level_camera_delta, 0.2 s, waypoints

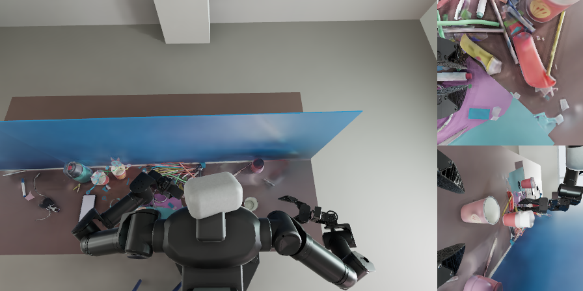R 281 1271 158, -91 31 28, 30 0 95, 77. L -266 1361 245, 15 98 -10, -54 0 -84, 24. Camera 1380, -1 93 36, 100 1 0

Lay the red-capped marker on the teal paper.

R500500500500500500501 L500507500500499500493
